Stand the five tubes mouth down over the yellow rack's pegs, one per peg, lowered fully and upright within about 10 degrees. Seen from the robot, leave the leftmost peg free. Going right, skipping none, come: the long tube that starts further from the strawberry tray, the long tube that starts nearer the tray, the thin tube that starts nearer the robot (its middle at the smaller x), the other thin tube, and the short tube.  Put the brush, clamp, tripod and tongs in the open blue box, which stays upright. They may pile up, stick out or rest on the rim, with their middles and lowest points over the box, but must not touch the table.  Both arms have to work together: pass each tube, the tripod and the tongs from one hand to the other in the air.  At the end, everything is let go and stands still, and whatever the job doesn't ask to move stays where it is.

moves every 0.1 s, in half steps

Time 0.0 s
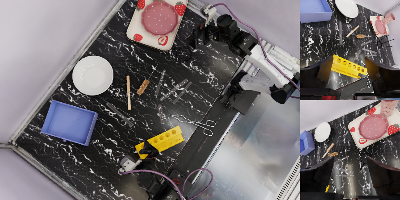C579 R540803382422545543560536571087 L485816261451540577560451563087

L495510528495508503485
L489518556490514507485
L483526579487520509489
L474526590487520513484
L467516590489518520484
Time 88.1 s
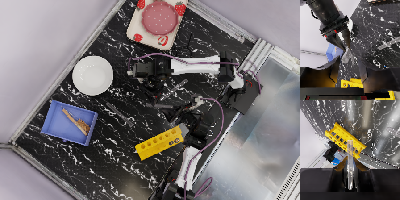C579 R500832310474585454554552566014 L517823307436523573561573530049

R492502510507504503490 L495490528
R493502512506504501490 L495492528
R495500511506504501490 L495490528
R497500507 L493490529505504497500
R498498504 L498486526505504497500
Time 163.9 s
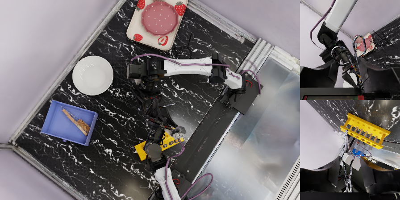C579 R495825301481576438578550537052 L511795306534484592562578491051

R503474498500504507500
R503472501499504506500
R503472501499504506500
R504472499499504506500
R504474499499504506500
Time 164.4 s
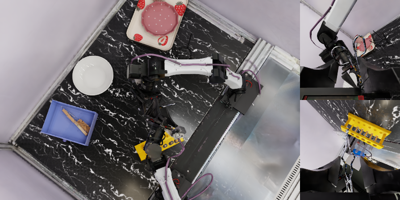C579 R495824301480576438578551536052 L511795306534484592562578491051

R503478501499504506500
R500488500
hold
R497512499
R498514501
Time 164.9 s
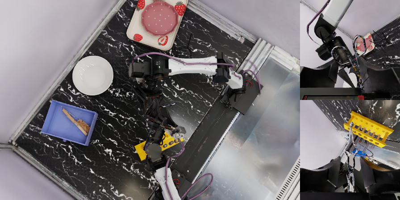C579 R495820301476575438577553534052 L511795306534484592562578491051

R498512501
R498508501
R498508501
R498508501
R498508501
R498508501
R498508501
R498508501502498499460
R498506501502500499460
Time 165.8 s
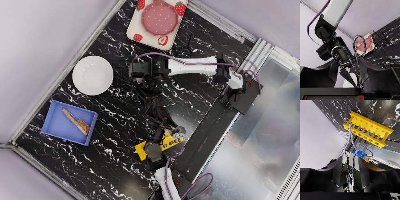C579 R495821301476575438578553535031 L511795306534484592562578491051

R498506501502500499460
R498504501502500499481
R500504500500498500481
R500504500500500500481
R500502500
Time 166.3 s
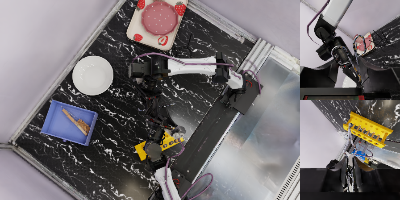C579 R495821301477575438578553535020 L511795306534484593562578490051

L502496499
L502496499
L502496499
L500496500
L500496500
L502496499
L500494500
L499494498
L499492498
L499492498
L499492498
L499492498
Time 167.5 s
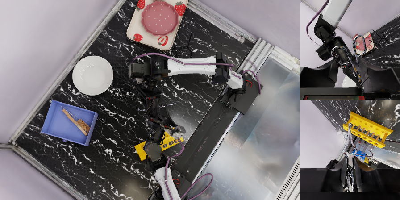C579 R495822301477575438578553535020 L511796306534485593562578490051

L499494498503500501519
L499494498503500501519
L498494494501500502516
R499492498 L500502493
R499492498 L494504477
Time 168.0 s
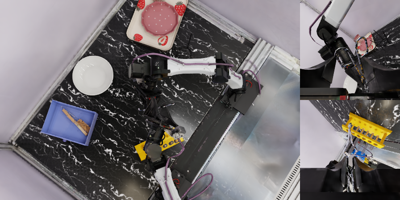C579 R495823301477576439578552535020 L511795306534483593562578492069

R499492498 L492508464
R499492498 L488512450
R499492498 L487522446495502496500
R501492497 L484532448493502493500
R501492497 L481540450489502491500
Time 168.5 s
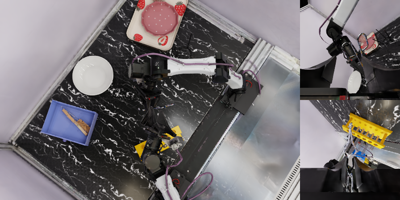C579 R495823301477576439578552535020 L508792296534480592558581496069

R501492497 L486526459494502487494
R501492497 L488508465499502484494
R495464486486498505490 L492494474502502482489
R489436473472498509490 L491490480504502481493
R489430469468496510490 L491498487499500481495
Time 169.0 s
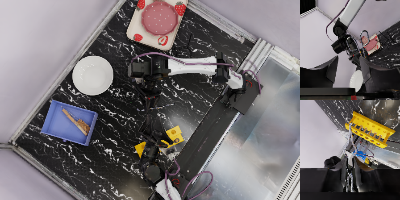C579 R494820301475574437577555534020 L506789289533475591560580501058

R485424457461496510490 L489504488499500481493
R482424452458496509490 L487508487499500481494
R478426450458498509490 L484510487498498482495
R477434445459496511490 L483522490498500482500
R478444447463496510490 L484530494496500483500
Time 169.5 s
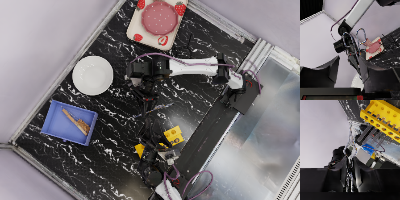C579 R491808293471558424572565522020 L505784285532467589561579506052

R480452453465496509490 L485536496495500482500
R485462460470496506490 L486532497496500483500
R489472469475498502490 L487534502493500483500
R492476474479498505490 L485536506493500483500
R493484476481496503490 L487538509493498483500
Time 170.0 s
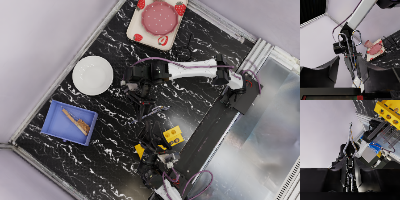C579 R487805288469548418570570514020 L505785284533464587562578509052

R498486475481496503490 L485538510493498483500
R498480475480496506490 L485538510493498483500
R498484475480496506490 L483536511493496483500
R502476482484496508490 L482534512492496481500
R505468487487496509490 L482530510492496481500
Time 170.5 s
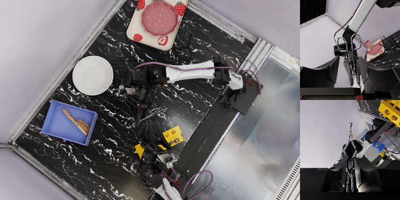C579 R485807284469542415570570509020 L505787284534463587562578509052

R509466492490496510490 L481528511492496481500
R513468494490496507490 L481530511489496481500
R514472495492496506490 L481530511489496481500
R515472494492496506490 L483528511490496482500
R514470495495496506490 L485522510492496484500
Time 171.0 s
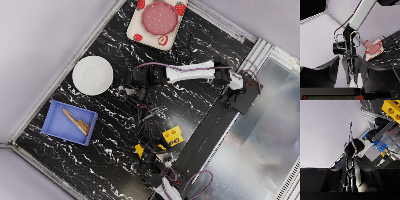C579 R485805284469539414569572508020 L503788284531463588565575509052

R512474497496496505490 L490516507493498490500
R506484498 L496508505497500495500
L499504503
R497504499
R496506501 L504498499
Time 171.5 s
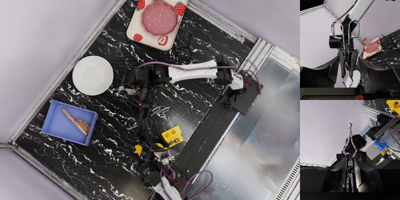C579 R487802283469537412568573507020 L501791286528465589569572507052

R496506501 L505496497
R496506501 L505496497
R496504501 L505496497
R496506501 L505496497
R497510499 L505494497
R498514501 L505494497
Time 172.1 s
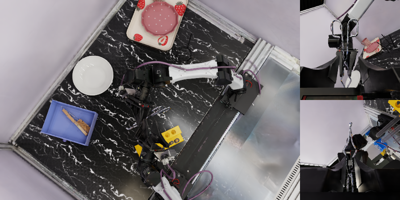C579 R486801283469536412567574507019 L502791286528464589569572507052

R498514501 L503496498
R497514499
R496512501
R496512501
R496512501
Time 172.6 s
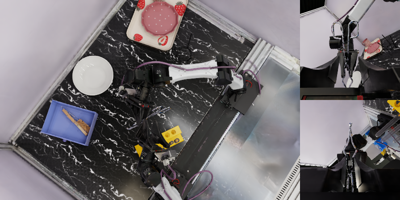C579 R487801283469537412567573507019 L502790285529464589568573508052

R496512501
R496510501
R498506501
hold
hold
